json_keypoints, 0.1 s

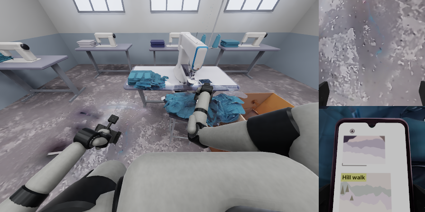R 635 -300 22, 56 -32 -76, -44 -90 6, 77. L 341 367 0, 54 19 -82, -23 -91 -36, 89. Base. Camera 67 60 520, 70 0 -71, 0 -100 0
{"right": {"points": [567.5, -260.8, 113.0, 656.3, -256.4, 19.0, 613.9, -343.3, 24.7]}, "left": {"points": [276.4, 344.6, 99.0, 328.5, 317.7, -19.1, 353.2, 416.5, 19.6]}, "base": [0.0, 0.0, 0.000]}

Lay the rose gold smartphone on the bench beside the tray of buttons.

{"right": {"points": [557.8, -275.0, 145.0, 648.5, -268.6, 56.3, 617.6, -346.1, 58.3]}, "left": {"points": [276.5, 344.6, 99.1, 328.6, 317.8, -18.9, 353.3, 416.6, 19.8]}, "base": [0.0, 0.1, 0.001]}
